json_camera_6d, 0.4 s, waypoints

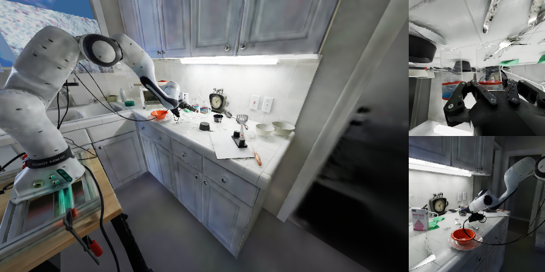R -72 -215 1068, 74 26 62, -49 -43 76, 64. Camera 409, 3 -88 -47
{"arm": {"position": [-0.072, -0.215, 1.068], "rotation": [-0.462, 0.866, 0.191, -0.488, -0.428, 0.761], "gripper": 0.064}}

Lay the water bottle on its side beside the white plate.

{"arm": {"position": [-0.072, -0.236, 1.056], "rotation": [-0.462, 0.866, 0.190, -0.487, -0.427, 0.762], "gripper": 0.063}}
